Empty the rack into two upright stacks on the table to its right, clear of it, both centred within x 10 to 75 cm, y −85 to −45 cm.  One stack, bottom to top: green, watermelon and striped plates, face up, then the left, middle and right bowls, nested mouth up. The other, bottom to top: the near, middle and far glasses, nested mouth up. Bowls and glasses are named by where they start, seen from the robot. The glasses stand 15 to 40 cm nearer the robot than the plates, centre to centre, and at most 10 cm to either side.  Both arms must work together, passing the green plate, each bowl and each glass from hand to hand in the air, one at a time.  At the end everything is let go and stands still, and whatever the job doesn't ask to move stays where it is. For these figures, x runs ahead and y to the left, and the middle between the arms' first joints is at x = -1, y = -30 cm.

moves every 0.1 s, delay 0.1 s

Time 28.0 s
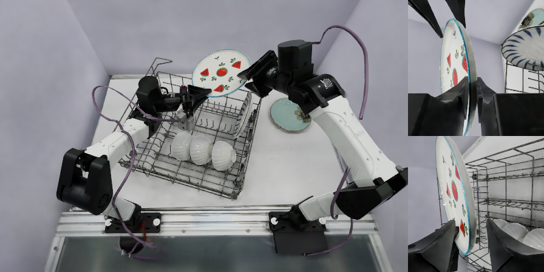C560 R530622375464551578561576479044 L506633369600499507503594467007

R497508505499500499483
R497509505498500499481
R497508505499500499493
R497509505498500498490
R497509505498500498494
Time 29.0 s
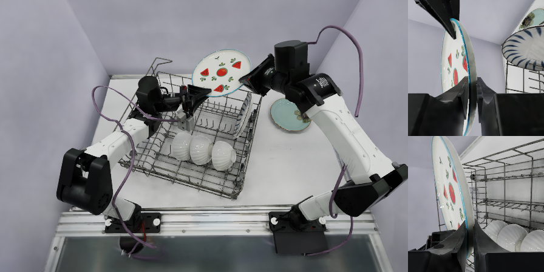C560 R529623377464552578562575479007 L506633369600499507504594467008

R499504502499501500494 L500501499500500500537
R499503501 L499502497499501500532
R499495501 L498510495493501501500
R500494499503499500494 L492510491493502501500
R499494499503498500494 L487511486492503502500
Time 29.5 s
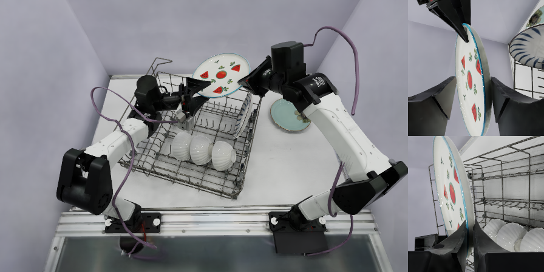C560 R529626377465554576562574475007 L505631370600497508505596473044

R506492501503498500494 L476515483488502503500
R515491503 L468521481484500503500
R538496513502506500494 L473537489472496507540
R558499524502514501494 L481552499461492510540
R575505529501522504494 L500575506445490516534
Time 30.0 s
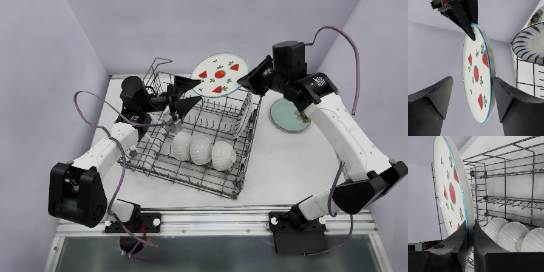C560 R531627378465555576562575474007 L496626365600497508505597475068

R577500528504527508494 L513597511433488521507
R576495523507529511494 L519608501428487528500
R576488519511531513494 L521618487426488533500
R577480515515532514494 L512620468428489540500
R579476514518533513494 L503615452430491544500
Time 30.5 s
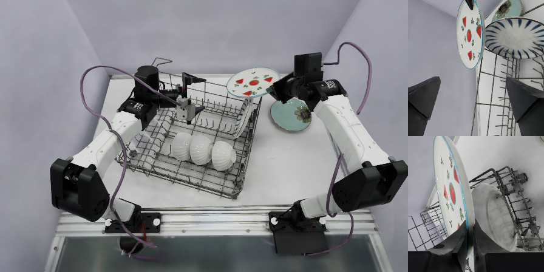C560 R562646387493567574548567444007 L502639370597520516495577436087

R577478510520532512494 L492605437435493548500
R575484508521531511494 L484596425439495551500
R570492503522529509494 L481585423446497548500
R567496501522528508494 L480575425453498545500
R556500504524523505494 L486570438462498535500
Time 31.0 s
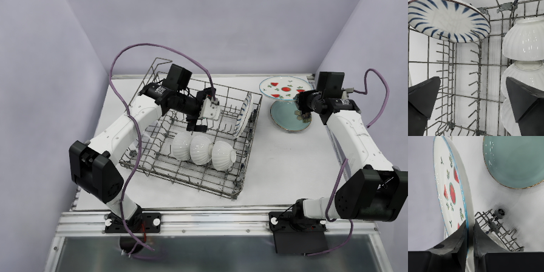C560 R592660385519567572518570431007 L507658359579562502475535409087

R547501509525519503494 L493565449469498527500
R531507518526512501494 L494561456474498520500
R520512525525507500494 L493557460476499516500
R512519528522504500494 L489552463478498514500
R508527529518502500494 L487546467479498513500
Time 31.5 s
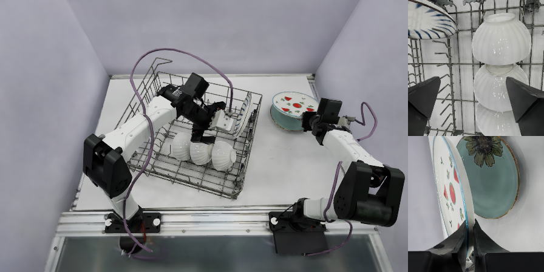C560 R605682381530565570503572431007 L509668350567574493470518406087

R507520521514502501494 L487541470480498513500
R505509516511502501494 L487538470481498512500
R506486518514502500494 L487538470480498512500
R505483515511501500494 L487537469480498512500
R505481513510501500494 L487534471481499512500
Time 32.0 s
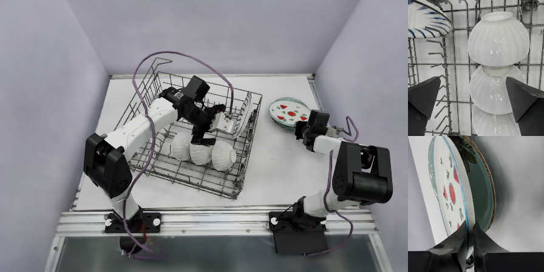C560 R605698382531565570502573431007 L509671349566575491470515406087

R505481512510501500494 L488525475485499510500
R504481512509501500494 L489512481490499507500
R504481512509501501494 L491503487494500504500
R504481512509501501494 L494499492497500502500
R504482512509501501494 L496497496
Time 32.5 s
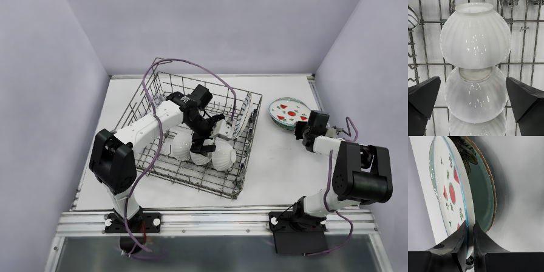C560 R605697382531564570502574432007 L506679343559579481471498404087

R503483511508500500494 L499496498
R501486509506500500494 L500496500
R499490506504499500494 L501496501
R499493503 L501496501
R499495502 L501496501
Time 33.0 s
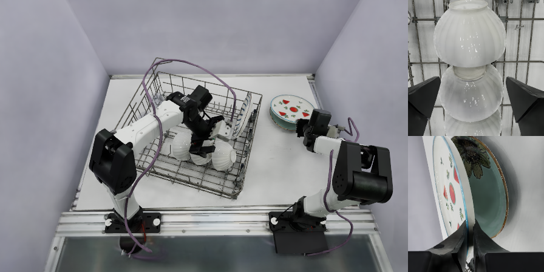C560 R606694384531560574501578437007 L505680342558579479471496404087

R500496502 L501496501
R500496501 L501496501
R501496501 L501498501
R501496501
R501496501
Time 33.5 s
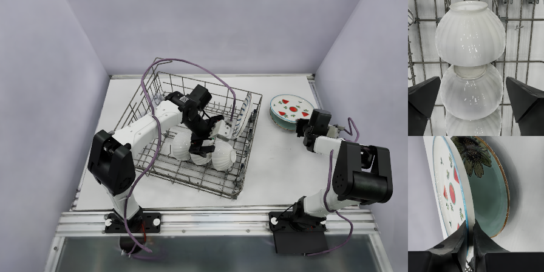C560 R606694384531559574501578437007 L505678342558579480471498404087

R501496501
R501496501 L501500502
R501496501 L501500502
R500496501 L501500502
R500497501 L501500502
R500497501
R500498501
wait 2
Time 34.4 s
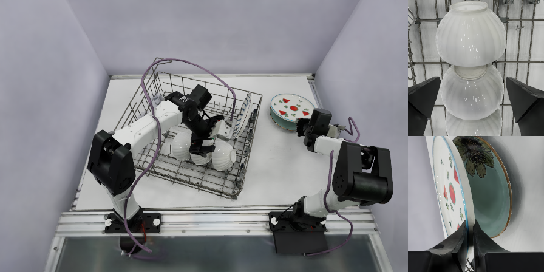C560 R606693385531559575501579438007 L505678342559579480471498404087

hold
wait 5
R503500503502502498494 L507507503501500499500
R506498507506503496494 L513513507503499498500
R506502507506504495494 L514520505
R506507507506504495494 L512528499500499500500
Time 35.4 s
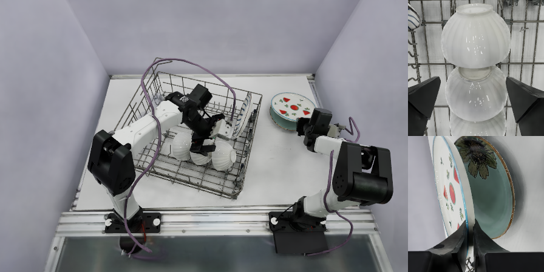C560 R607692386532556576502580440007 L507679344560578483471502404087

R504519502502503496494 L508529495497499502500
R500530497498502498494 L506527495497499502500
R498535493495501499494 L504521496497498503500
R497535490495501500494 L504517494496498503500
R497533490495501500494 L508511493496498503500
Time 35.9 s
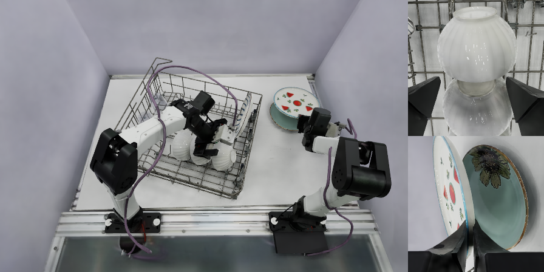C560 R609691389536550579503583445007 L509685343561577482470502405087

R497531490495501500494 L511508491496498504500
R497529490495501500494 L514504491497498503500
R497528490495501500494 L517501493498498503500
R497531486493501500494 L517498496
R497535483490501501494 L518499497500499502500
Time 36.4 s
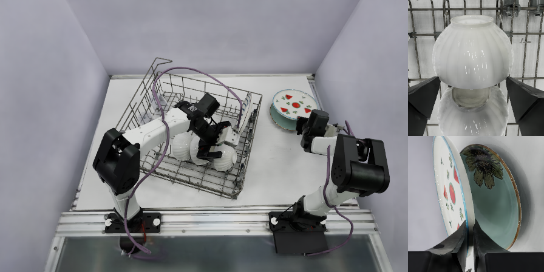C560 R609694389536551578503583444007 L513685340560578481471499404088

R497541477481501500514 L513502496
R497547472473501500512 L509505496499500503500
R497547471463501499523 L499503496497501504500
R496545469456501499512 L492500494496502505500
R495539473456500498509 L479486497497503505500
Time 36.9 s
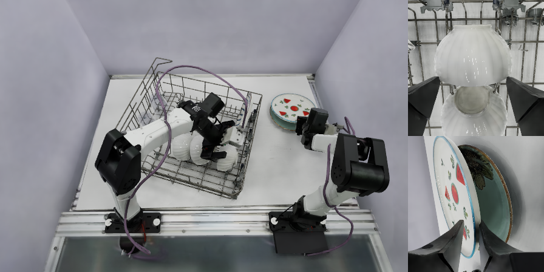C560 R609696388537559572503577436025 L516683339560578481470499405088

R495540472458500497500 L466472500497503504500
R496542466464500498500 L455472507499503502500
R497543459470500498500 L449476514501502499500
R499543448475499499500 L443487514
R500539444480499499500 L443493513501503498500
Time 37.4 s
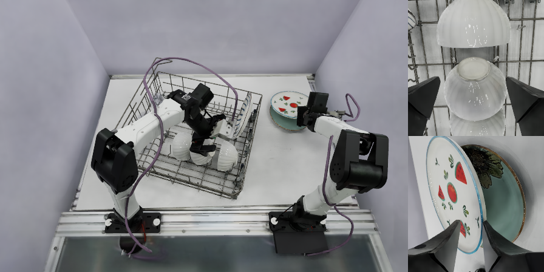C560 R608693391538570560504564423030 L504678344558579480469499405088

R501535435481499499500 L450504510500502499500
R500537428480500500500 L456513507499501500500
R501536430477500500500 L473518500498500500500
R500540431473500500500 L487518496498499499500
R491533437467495494514 L499518493
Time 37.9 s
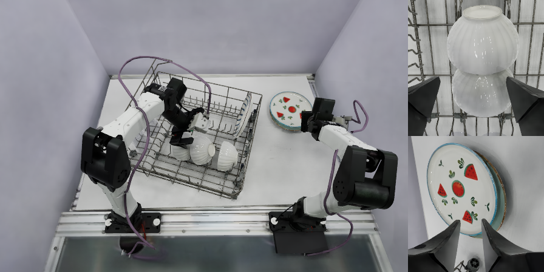C560 R610687382540568562506565425030 L487681351558579483471501404088

R482525439463491488514 L504517495
R467511449460484478510 L506514495499500498500
R455495462461478471500 L507511494
R449485466462475465500 L507509493498500499500
R451485463463475461500 L507508492
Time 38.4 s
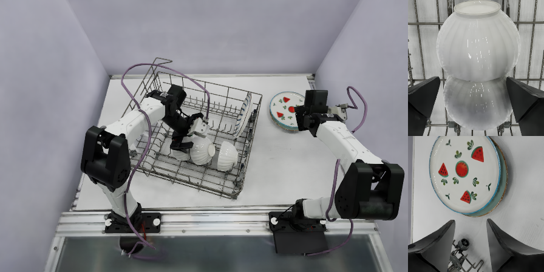C560 R596674379542567561529554421044 L488687350559578482471500404088

R457487456464477457500 L508504492498499501500
R462488454466478454500 L509502491
R465489456469479452500 L510499490497499501500
R467488461472479450500 L510498490498499502500
R462490472476480449500 L508497492498498502500
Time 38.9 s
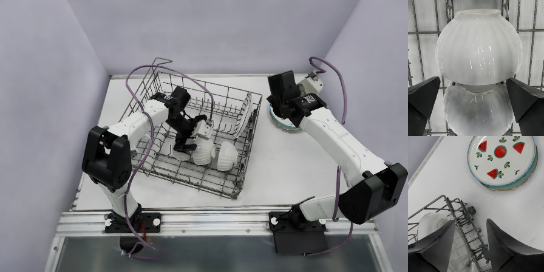C560 R567650376541556572569533435044 L491687349560578481470500405088

R457492484480480449500 L508497493
R453502494483482452500 L504497493498499502500
R451511500486484454500 L501497493
R466529503488489461500 L493490491496499503500
R479542504490492468500 L487484488494499504500
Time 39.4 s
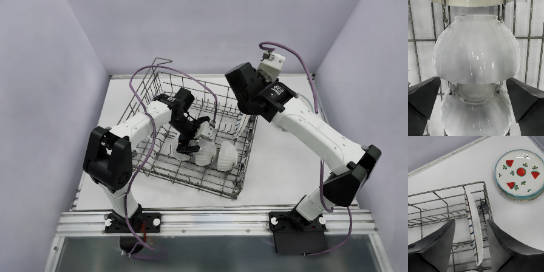C560 R540636376536542584590508458044 L493687347559578480470498405088

R500557506490497474500 L478467491491491505500
R512568507489499478500 L470452497488484505500
R522575505487501479500 L470454502483469506500
R528573504487502480500 L473461502478458507500
R529566498486502481500 L478475494472451507500
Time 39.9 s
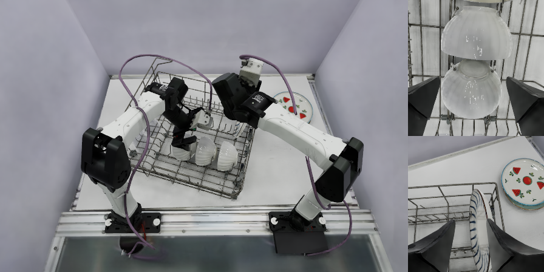C560 R535646380535537586593498463044 L488676349560578483484490402088

R528560492485501482500 L483481491468447507500
R523549488485501483500 L485481493468445506500
R519542487486500484500 L486480497469444505500
R517538486486500484500 L486481505472444502500
R517539486485500484500 L487483513476444501500
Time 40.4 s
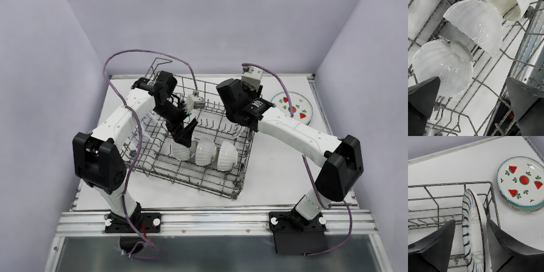C560 R539652383538536585592495461044 L483671347563577491540458419088

R517540485485500484500 L480494523483444499500
R517541485484500484500 L474506530487445498500
R516538485485500484500 L473522526493453501500
R514530488487501487500 L476529524498461503500
R511523491490501489500 L489529511500477506500
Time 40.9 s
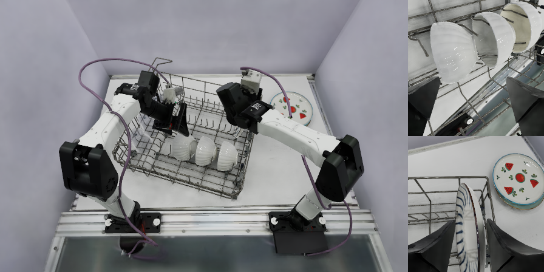C560 R541657381540538584592488462044 L476672353562577514576445465088

R508518493492501492500 L498525500500489507500
R506513495495501494500 L501514501502495505500
R504507497497501496500 L502507500502497504500
R502501499 L500502501502497503500
R501498500 L498500502502497503500
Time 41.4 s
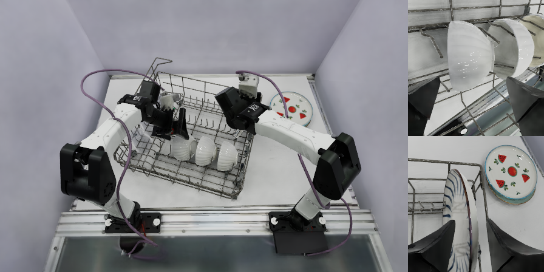C560 R543663379543542580590477464044 L475679353556580519582448476088

R500496501 L498500501502498502500
R500496501 L498500501502498502500
R499496502
R499496502
R498497501
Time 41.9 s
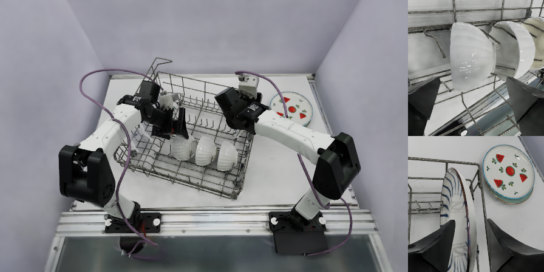C560 R544663379544542580590476463044 L475679353555581522583450476088

R498497501
R498497501
R498497501
R498497501
R499492494499500500500
R501486486496501497500
R496470480495501496500
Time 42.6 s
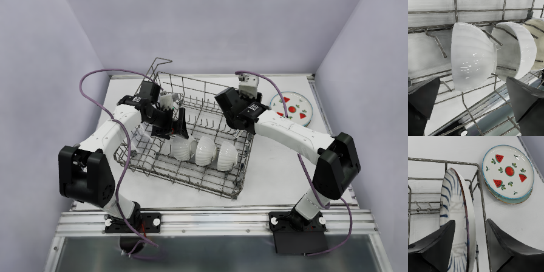C560 R544662378545542579589475463044 L475679353554581522584451476088

R491458476494500496500
R492465480488496495460
R500479484480493493460
R523510493467490489468
R536534500456486488500
